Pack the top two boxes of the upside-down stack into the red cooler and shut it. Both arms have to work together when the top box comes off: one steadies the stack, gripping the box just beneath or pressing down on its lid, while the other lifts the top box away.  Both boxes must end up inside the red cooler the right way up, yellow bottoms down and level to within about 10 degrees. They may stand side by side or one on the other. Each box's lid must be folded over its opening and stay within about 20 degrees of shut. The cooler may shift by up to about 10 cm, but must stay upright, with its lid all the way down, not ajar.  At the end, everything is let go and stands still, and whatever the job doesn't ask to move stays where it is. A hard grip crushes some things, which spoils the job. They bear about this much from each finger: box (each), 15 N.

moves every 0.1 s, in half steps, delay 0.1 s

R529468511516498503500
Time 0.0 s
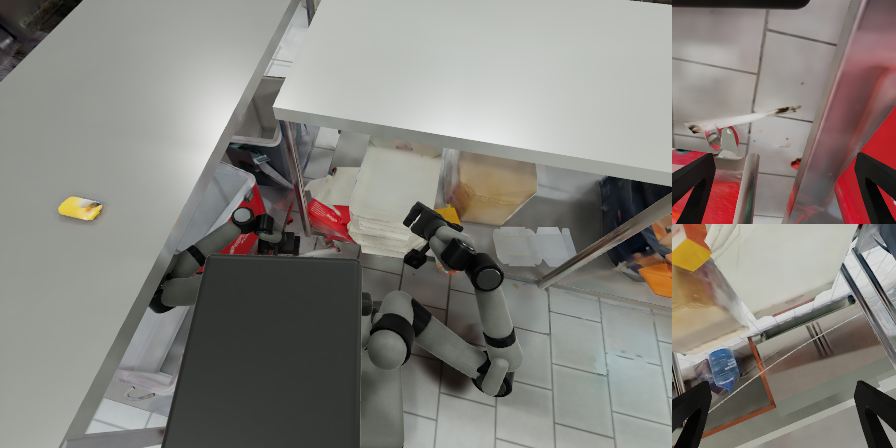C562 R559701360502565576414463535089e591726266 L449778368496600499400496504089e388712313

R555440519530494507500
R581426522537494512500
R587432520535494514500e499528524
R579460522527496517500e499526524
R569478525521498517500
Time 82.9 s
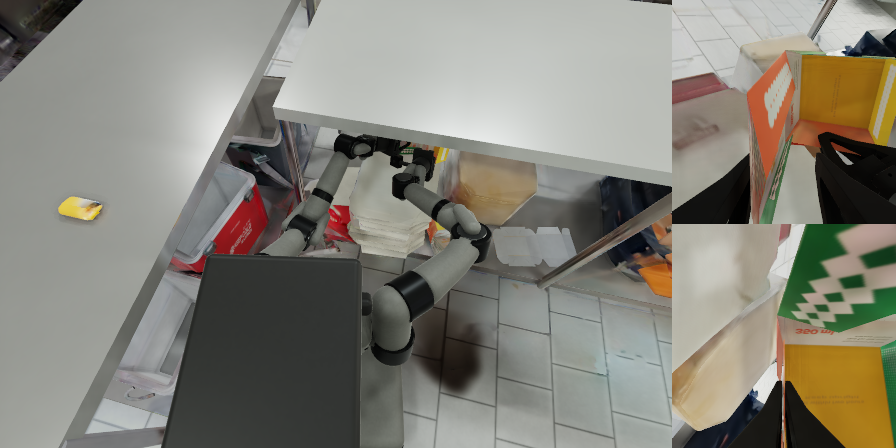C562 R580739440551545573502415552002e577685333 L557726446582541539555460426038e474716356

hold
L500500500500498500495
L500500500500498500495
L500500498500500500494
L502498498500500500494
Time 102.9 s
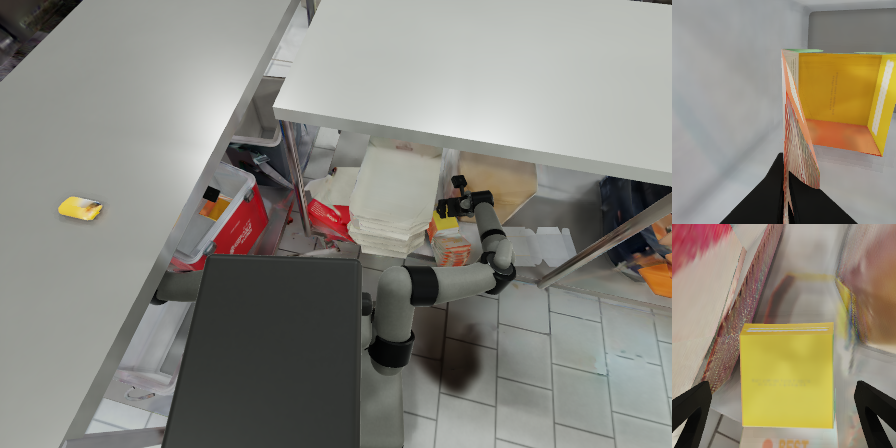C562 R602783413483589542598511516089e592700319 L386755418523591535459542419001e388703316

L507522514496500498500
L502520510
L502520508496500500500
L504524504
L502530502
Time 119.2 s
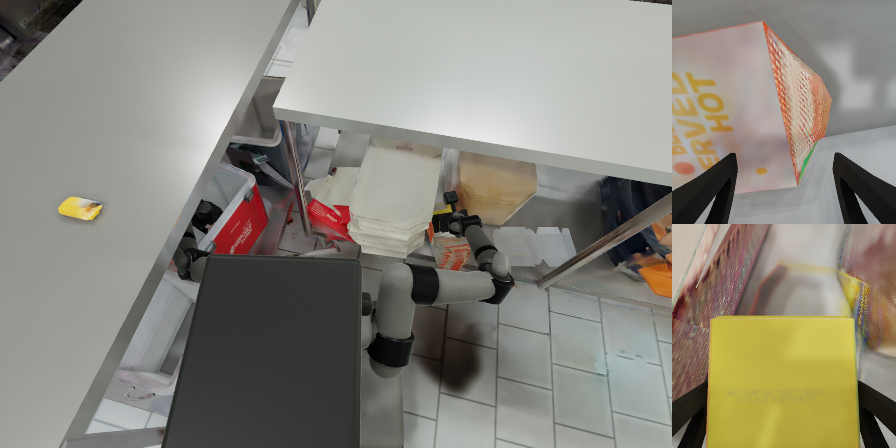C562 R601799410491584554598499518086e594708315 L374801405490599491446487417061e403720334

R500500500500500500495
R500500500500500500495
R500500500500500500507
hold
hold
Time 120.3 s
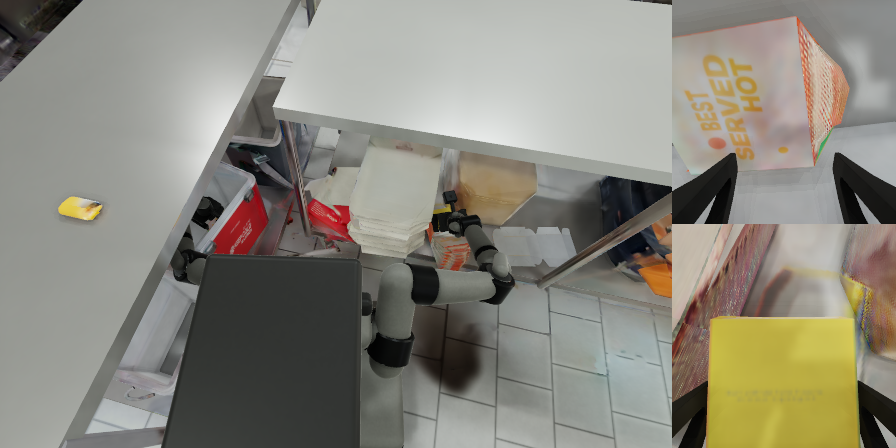C562 R600798411490583554598500518085e594707315 L376796408494600497447495415061e401719333

R504488496 L504486506506496496500
R502488494 L504486502504498496500
R502484494 L504484498504498494500
R502478496 L506476502508496494500
R504476496 L502472502508496494500
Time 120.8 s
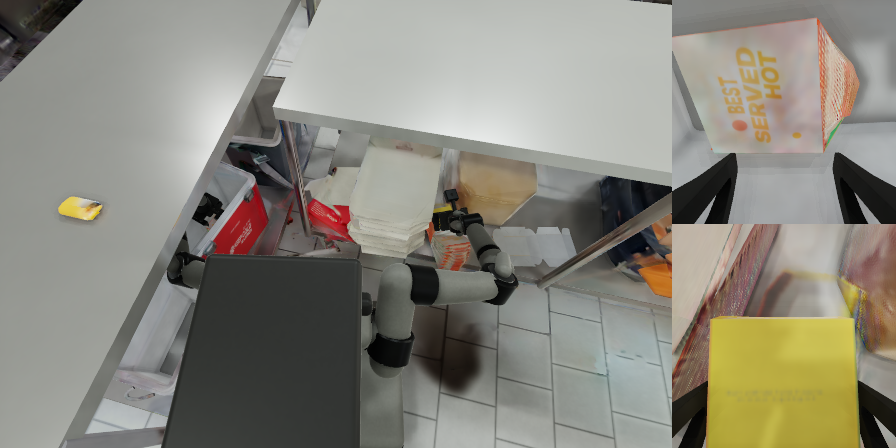C562 R600795410490583554598500518085e595705314 L377791411500600503450503414061e398717330

R504478494 L502476500508498494500
R504482492 L504478500506498494500
R504476494 L506476500506498494495
R504472494 L504476498506498496495
R504470494 L502476496506498496494
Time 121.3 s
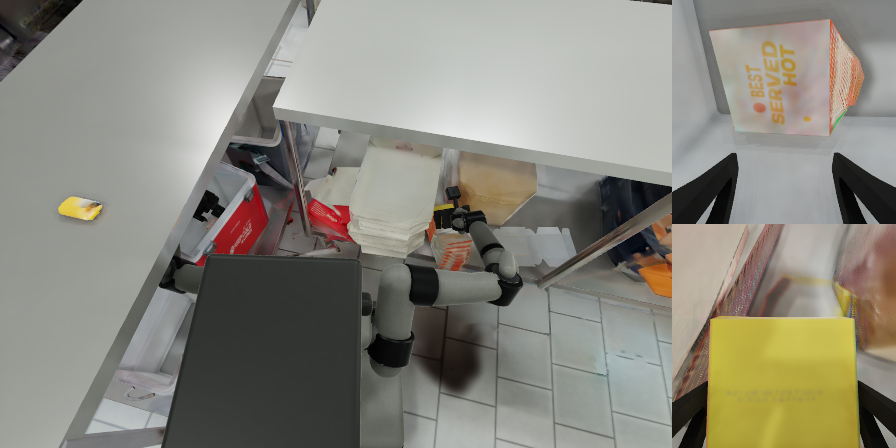C562 R600789410490583554598500519085e595701312 L378783412504599510452511413058e394714325

R506470494 L502476494506498496494
R506470492 L502476494506498496494
R504470492 L502476496506500496494
R504474494 L502480496504500496494
R506474492 L504480496504500496494
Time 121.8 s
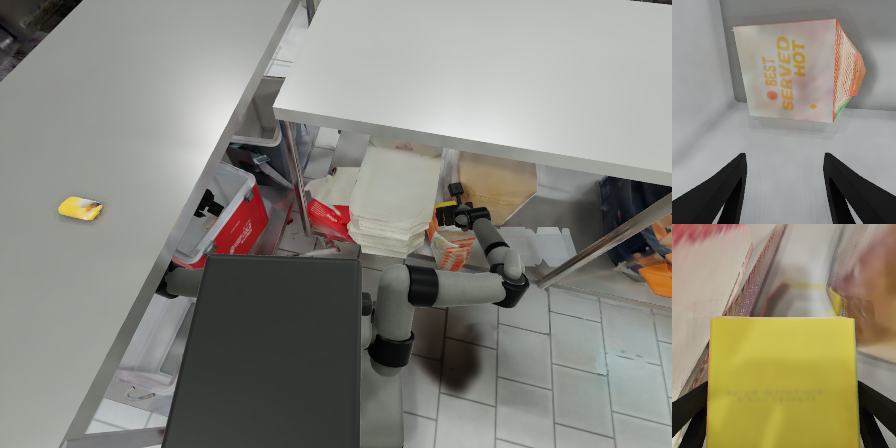C562 R601783409490583555598499519085e596696310 L378776412508598516454518413047e391709321

R506472490502500500500 L506478496506500496494
R508468490 L504476496506500496494
R508468490 L502478494504500496494
R504466492 L504478496504500496494
R502466492502500502500 L506478496506500496494
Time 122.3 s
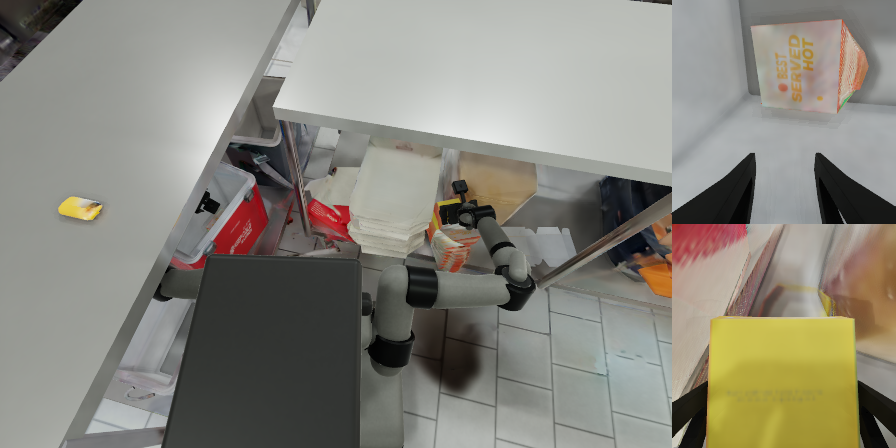C562 R602776407491583556598498518085e597692307 L378769412511597521455524414036e389704318

R504470490 L504480496504498498494
R507472488502500502500 L504480494504498498494
R507472488504500502500 L508478496504500496494
R509472486504500502500 L508476496504500496494
R507468488506500502500 L508476496506500498494
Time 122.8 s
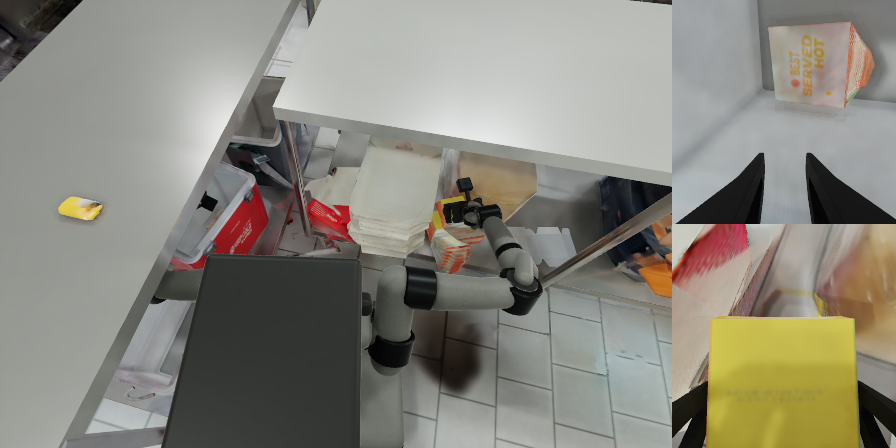C562 R604769405491582557598499518085e597687304 L379763412513596526456529415025e388699315

R506466490506500504500 L510476498506500498494
R508468490 L506478494504500496494
R508470490504500502500 L506480494504500496494
R506470490506500502500 L510478496504500496494
R505470488506498502500 L512476495506500496495
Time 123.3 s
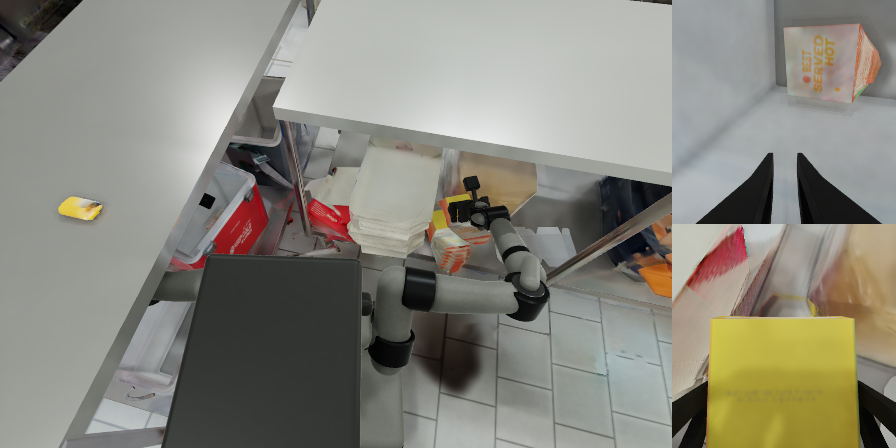C562 R606762403490579560598499518085e597682299 L380756412515594531457534417014e387693313

R507470488504500502500 L510476494506500496495
R510468490504500502500 L506474494504498498495
R506468490506500504500 L506474496504498498495
R505468488506500504500 L510472498506500496500
R507472488 L510472498506500496500
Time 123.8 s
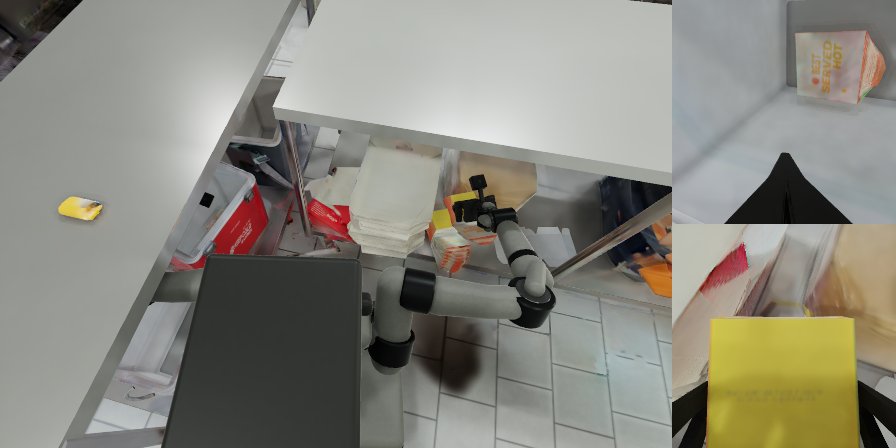C562 R608756400489576564598499519085e596677295 L382750411517592535458539418000e387687310

R508470490506498502500 L508486496
R506468490506498502500 L506496498
R507468488506500502500 L506502496
R507468488 L504504496
R505468488504500502500 L504504498
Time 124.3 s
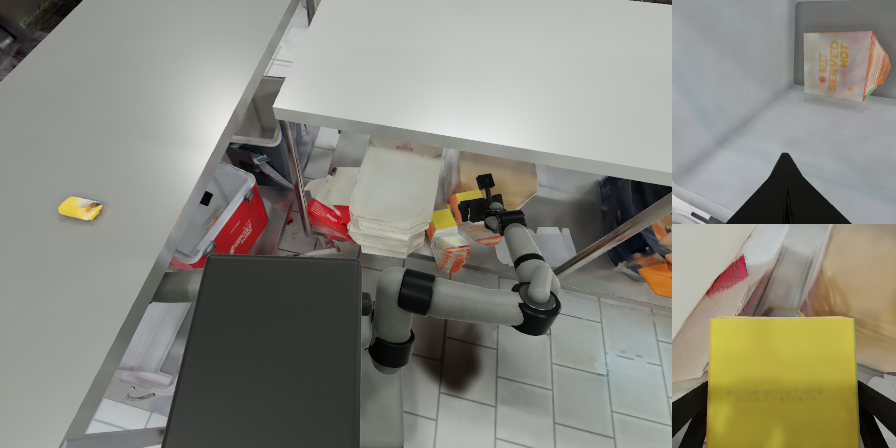C562 R610749398488574566598499519085e595673291 L382747411518591537459541419000e388684309

R506470490504500504500 L506502498
R506472490506500504500 L504502498
R502482492
R502484492
R500482494502498502500
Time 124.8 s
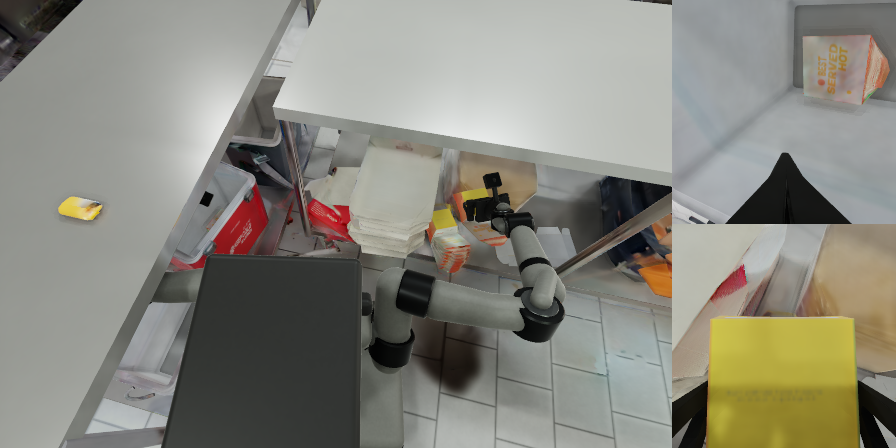C562 R612744396488572569598499519085e594670287 L383747410519591537459541419000e388684309

R502478494504498502500
R504480494
R502482494
R500486494502500502500
R500486494
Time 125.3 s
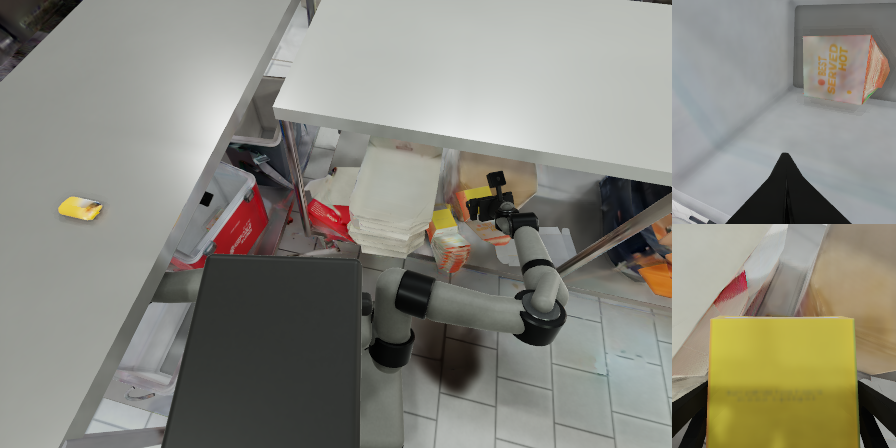C562 R613740395487570570598499520085e593668286 L383747410519591537459541419000e388684309

R500488494502500502500
R498488494
R498488494504500504500
R500488494
R502488496
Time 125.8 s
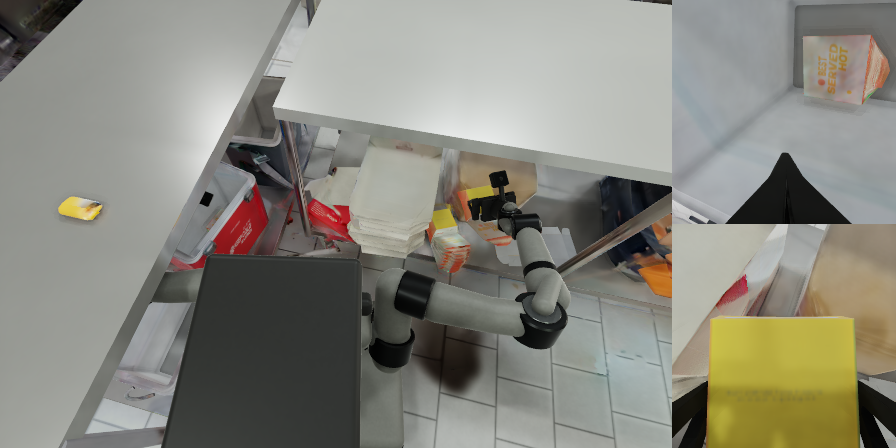C562 R613738394487569571598499519085e593667284 L383747410519591537459541419000e388684309

R500488496
R500488496
R502486494502500502500
R500486496
R500486496504500502500
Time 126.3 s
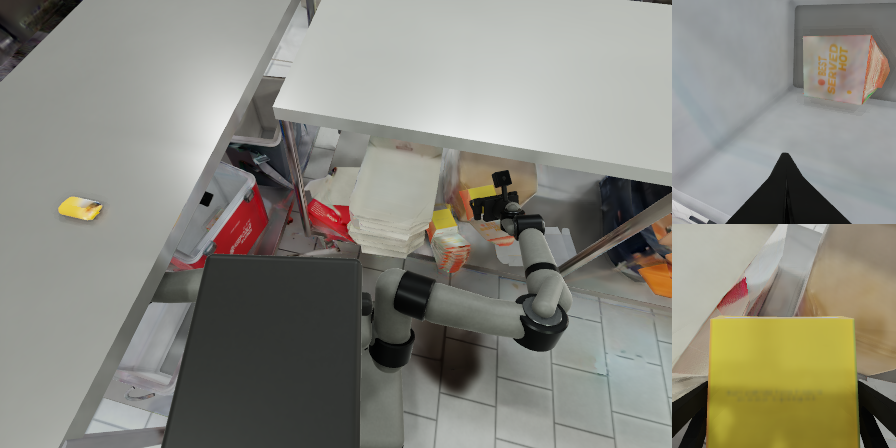C562 R614735393486568572598499519085e592666283 L383747410519591537459541419000e388684309

R498490496
R498494496
R496498498
R496498500
R496498500
R498498498
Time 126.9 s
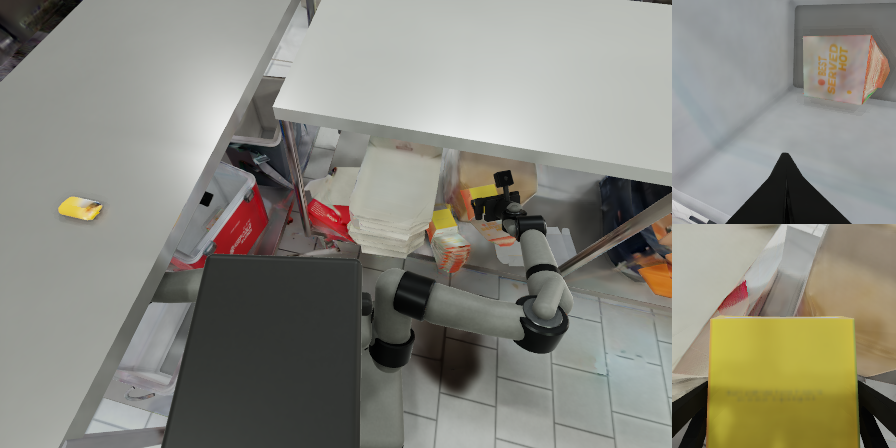C562 R614734392486567573598500519085e592666282 L383747410519591537459541419000e388684309

R498498498
hold
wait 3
R498500502e500500502
R492500508498496500500e502502506
R487500517498494498500e505506514
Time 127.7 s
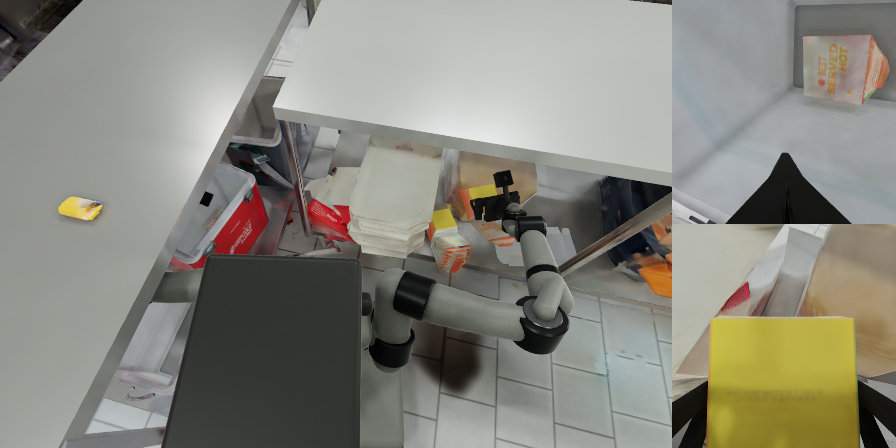C562 R614734392485567573598500520085e592666282 L383747410519591537459541419000e388684309

R479502525498492498500e509510520
R469510530494488498500e511514525
R458514538494484500500e514520533
R452512542494484500500e516524535
R450516540494484500500e516528537
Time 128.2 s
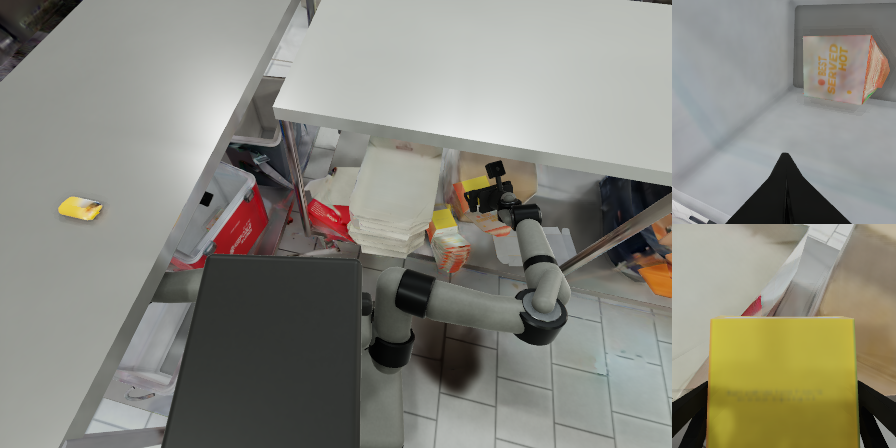C562 R608732400480568571596499528085e594668287 L383747410519591537459541419000e388684309

R446514543494482500500e516532539
R444514543494480500500e518538539
R444514541494482500500e518544539
R446520535494484502500e518550537
R451528528494486502500e518556533
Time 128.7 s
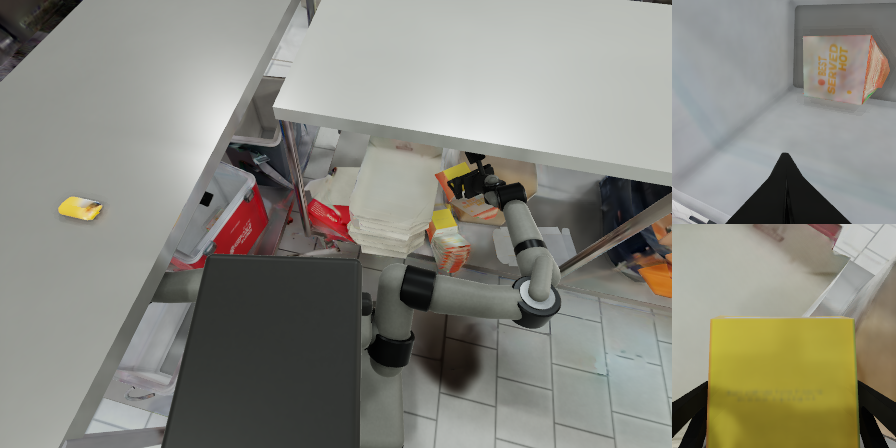C562 R596731411471569566591498542085e597676295 L383747410519591537459541419000e388684309

R459528524494486502500e515562529
R465524518496488502500e513564523
R473516515498492502500e513568517
R482516509e511570511
R496520500498500504500e508572506
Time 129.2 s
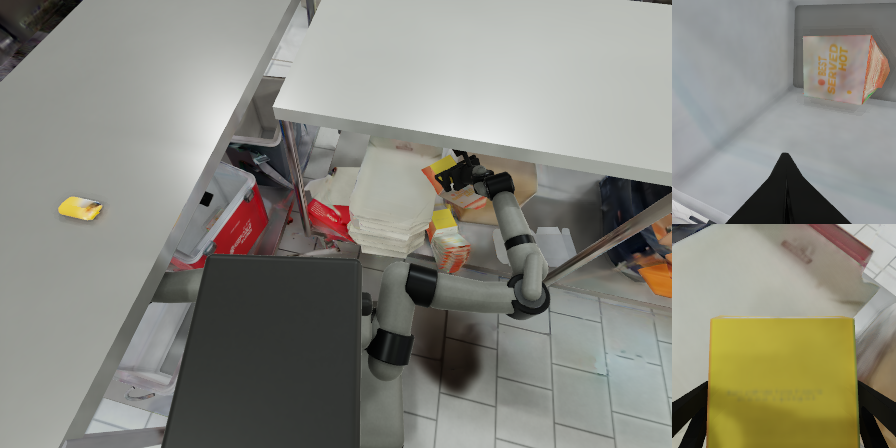C562 R587731418464569563586499551085e601690301 L383747410519591537459541419000e388684309

R504516494e506574498
R517518485498506502500e504572492
R525518479500510504500e501572486
R533520472500512504500e499570480
R542524466498514502500e495566476
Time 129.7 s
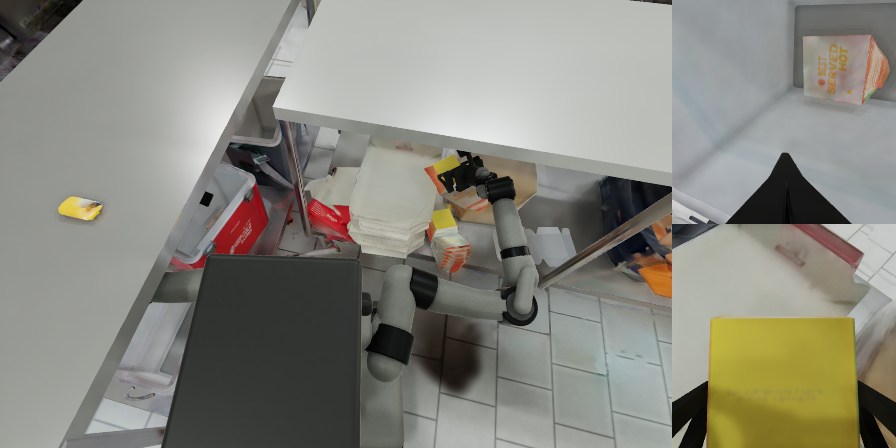C562 R590730416465567566588498548085e602706300 L383747410519591537459541419000e388684309

R546522460496516502500e493562472
R552518453498518502500e490558468
R554516449498520502500e490554466
R553522447496520502500e488548465
R549522446496518502500e488542467
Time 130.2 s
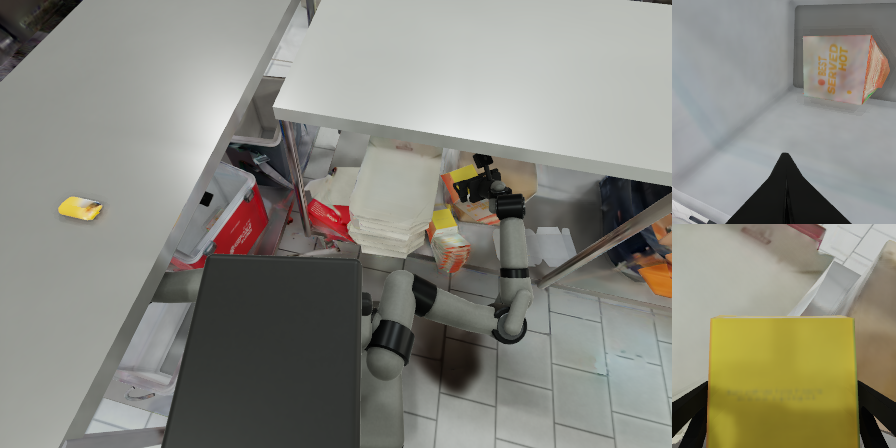C562 R602730406475566571594499535085e600719293 L383747410519591537459541419000e388684309

R548518448498518502500e488538467
R544516450496518502500e488532469
R536518454496516502500e489526473
R530512462498514500500e491520476
R523512471498510500500e493516482
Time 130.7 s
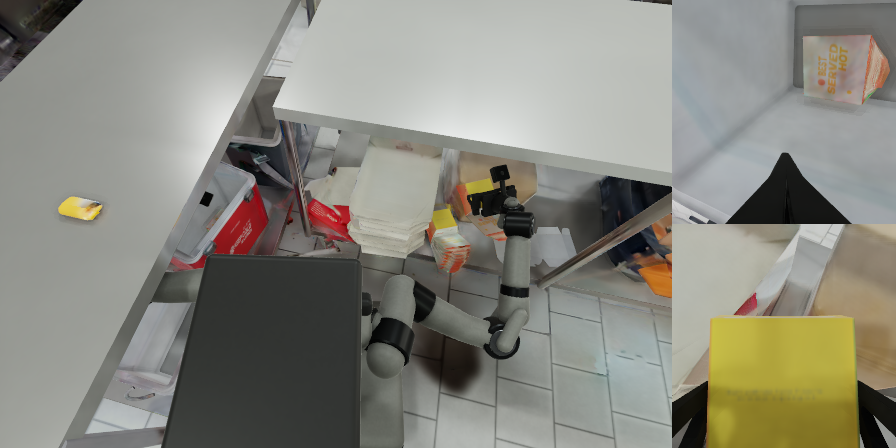C562 R612732395483566573597499523085e598726286 L383747410519591537459541419000e388684309

R515512479496506500500e495510488
R509508488e498506494
R506504494
R506504496
R506504496
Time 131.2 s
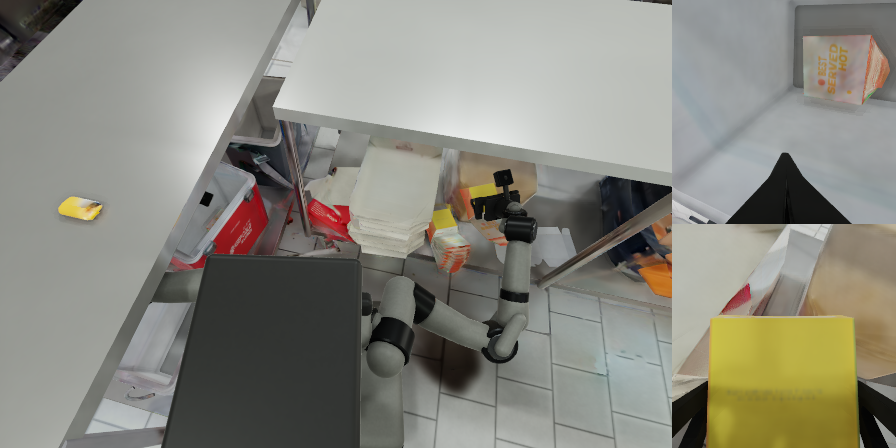C562 R614733392485567573598499520085e597728284 L383747410519591537459541419000e388684309

R506504496
R506504496
R504502496
R502502498
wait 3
L530490509506508496500e500500500
L609462527519528485500e500502502
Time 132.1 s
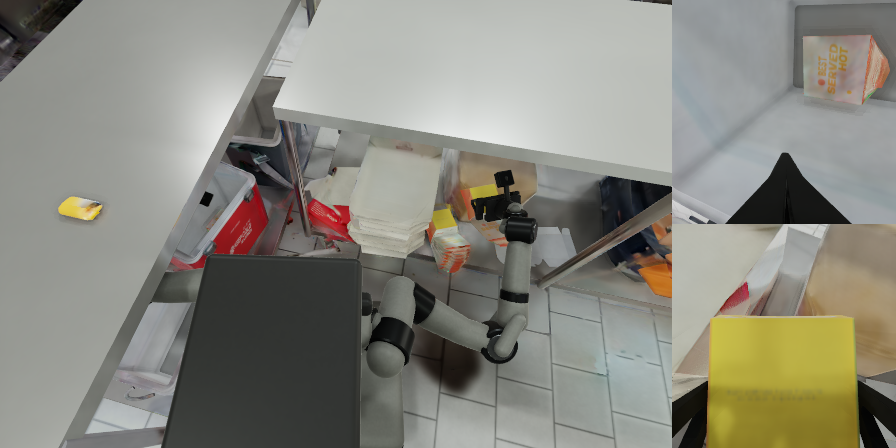C562 R614733392486567573598500519085e597728284 L383747411519591537459542419000e388684309

L714420536537558470500e502504508
L797372516550582458500e503506512
L696408502535554472500e502504510
L702394462533560470500e505502512
L732366415538576462500e505500514
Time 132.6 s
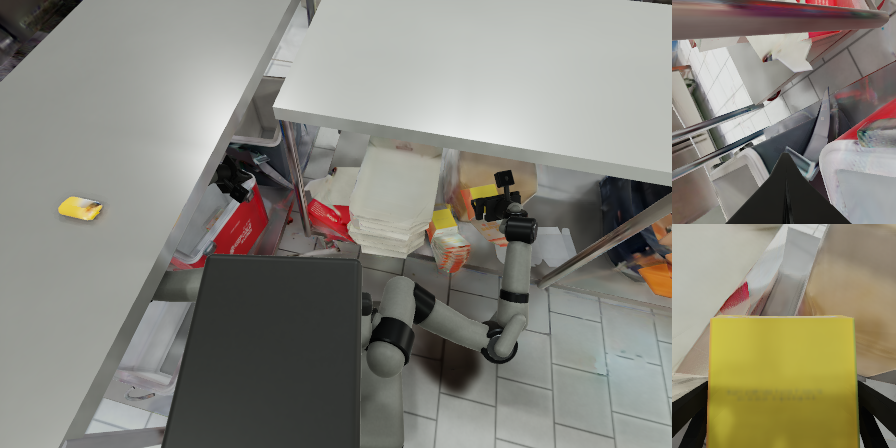C562 R614733392486567573598500519085e597728284 L432726413559569543445573459000e388685311

L694392420529564469500e505502512
L648398407525554473500e505500512
L621414396521552473500e502500510
L617426388517552477500e502502510
L546462454510520492500e502500506
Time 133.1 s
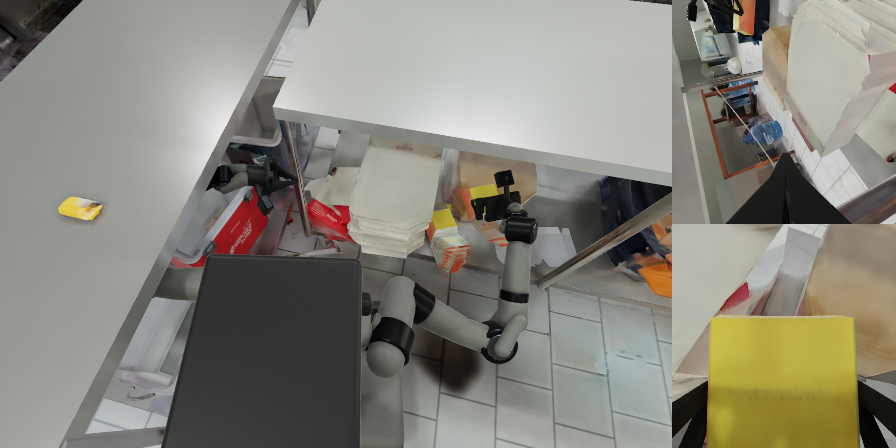C562 R614733392486567573598500519085e597728284 L474701389590541513458591505000e389685313

L506494494
hold
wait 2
L504502504e500504504
L511508511500498498500e500512508
L517518525498492496500e503522516
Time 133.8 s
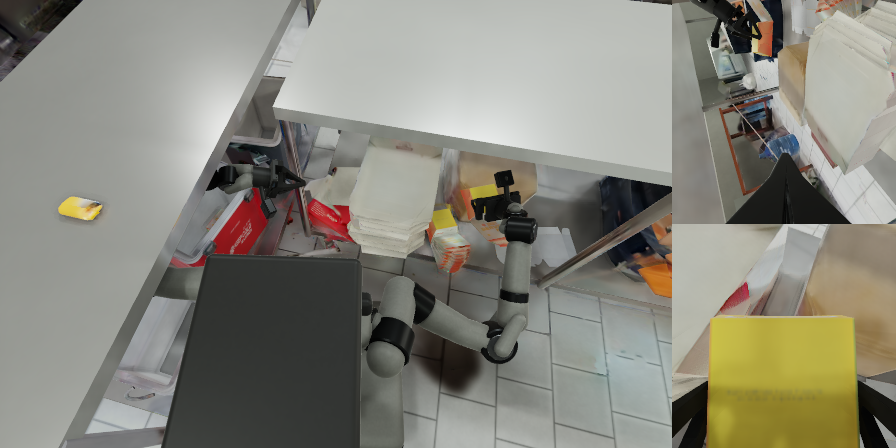C562 R614733392486567573598500519085e597728284 L478699386592538510461592509000e389686315

L528532537496488496500e505532524
L538542544494486494500e510542532
L552556548490486494500e516552541
L564558549490486494500e522556547
L579566550488484495500e529560551
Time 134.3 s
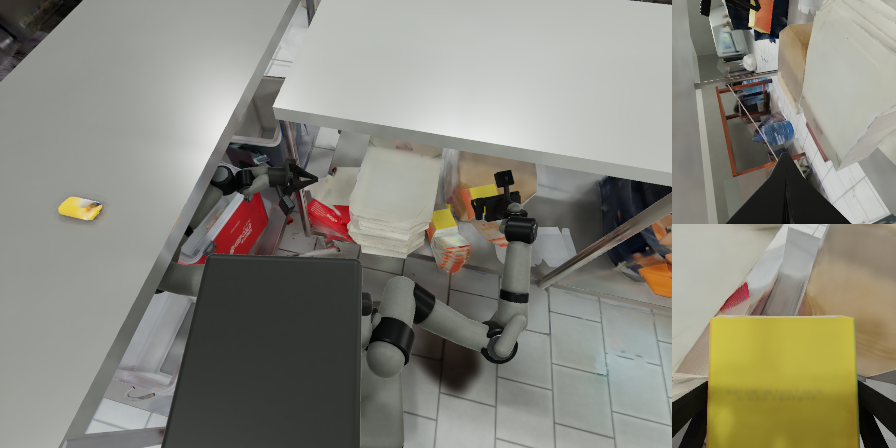C562 R614733392486567573598500519085e597728284 L487708396592534519465594499000e392695321

L594566543488484497500e537562554
L608570533488484499500e547564556
L621570522488486501500e557564557
L633568508490488500500e567560559
L642560491492492502500e575556558
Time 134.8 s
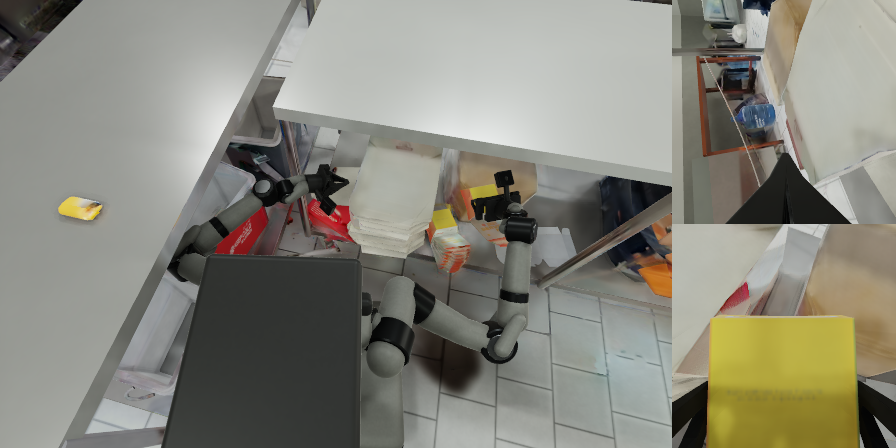C562 R614733392486567573598500519085e597728284 L511727405589535529469593483000e402710334

L647550473494494504500e583550554
L648540461496494504500e589544550
L647530443498496504500e594538545
L641518431500496506500e596530539
L632504421504498504500e598522533
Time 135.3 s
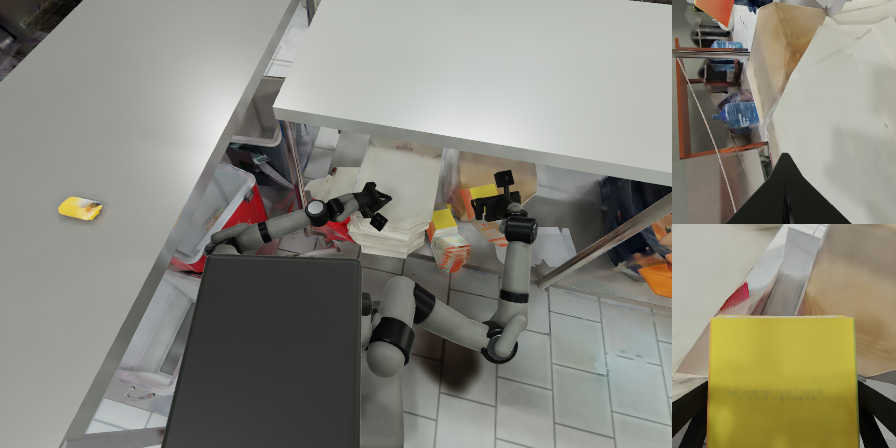C562 R614733392486567573598500519085e597728284 L546739397585540534467591476000e422721345

L622494416506500502500e595516527
L608488415506500502500e591510522
L594480415508498502500e587506516
L580476418510500500500e579502510
L566476423510500498500e570498507
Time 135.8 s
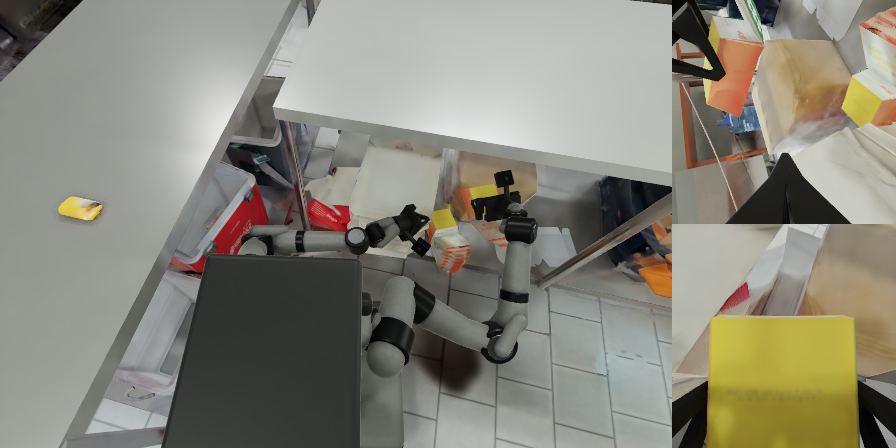C562 R614733392486567573598500519085e597728284 L572738377584539538467592479000e443725351

L549478436508500498500e558496503
L539480444506500500500e548494502
L526484461506500500500e536494500
L517492475e522496501
L508500492e510498500
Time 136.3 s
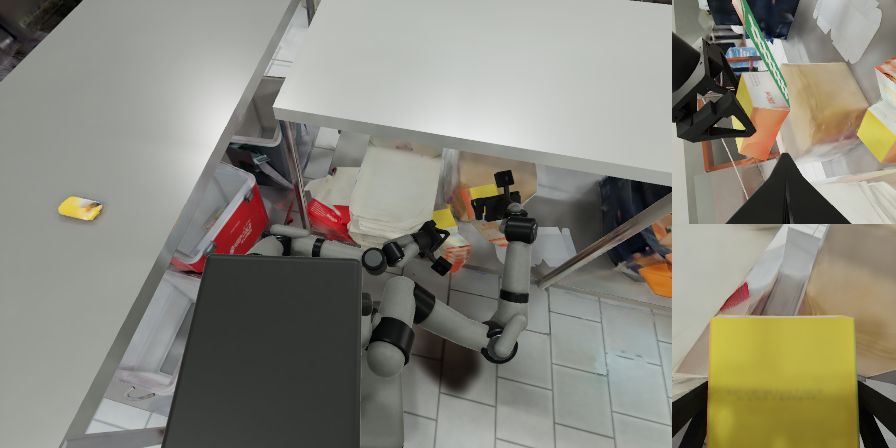C562 R614733392486567573598500519085e597728284 L582733363585534540470594484000e455725352

L502506500
L500506500
L500506500
L500506500
L500506500
L502504498
L502502498
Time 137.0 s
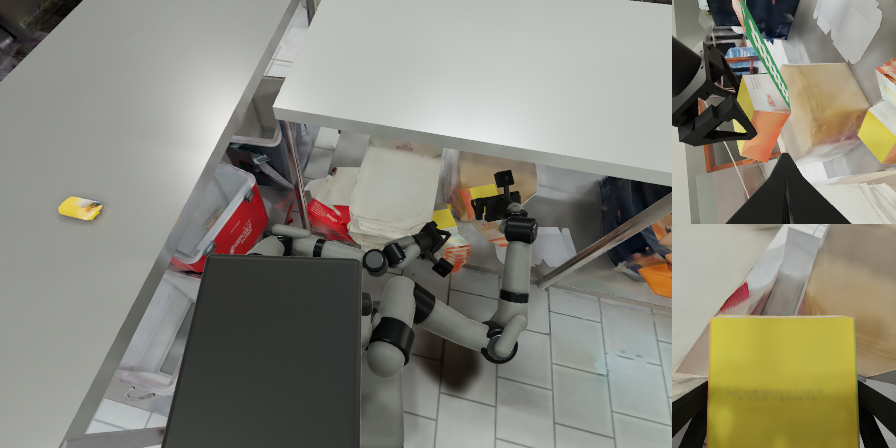C562 R614733392486567573598500519085e597728284 L582733362584535541469594484000e456725352

hold
hold
hold
R500500500 L510502504
R500500498 L522502507
L530500507
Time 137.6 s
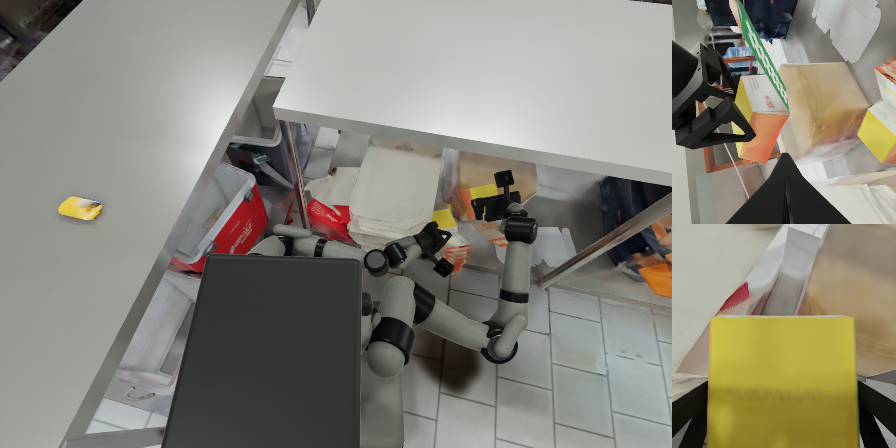C562 R614733392486567573598500519085e597728284 L583734363584535541468594485000e457725352

R500500500 L532496504
R500498500 L532494504
R500498500502502500500 L530494509
R500498500 L532496506
L532496506
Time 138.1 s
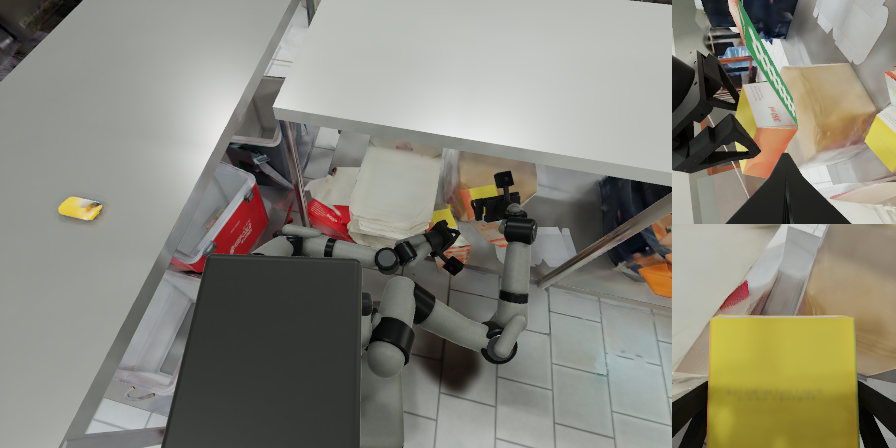C562 R614734392486567573598500519085e597728284 L591734365583536542467593486000e464725351

L532494504
L530492507
L532494506
L532494506
L532494506
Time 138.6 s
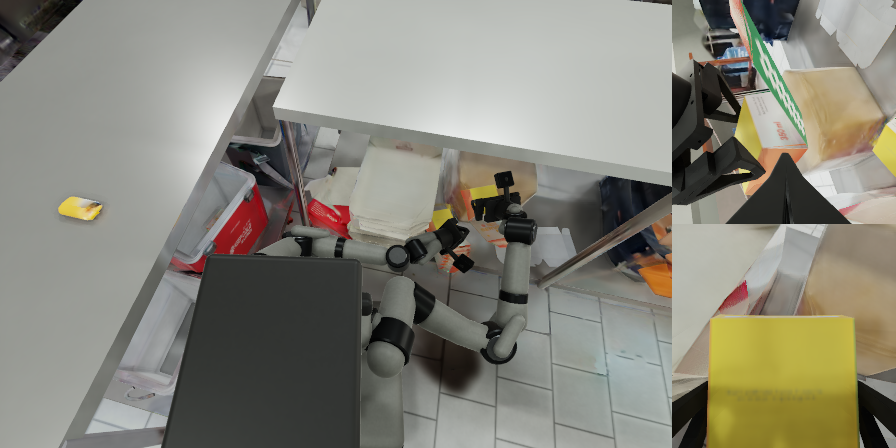C562 R614734392487567573598500518085e597729284 L598735366583536542467593486000e471724350

L532492506
R500498498502498502500e502494492 L530498499498500494500
R498496496504496502500e499496488 L528502493496500494500
R502498496504498502500 L527506489494500494500
R498498496504496502500 L529510485494500494500
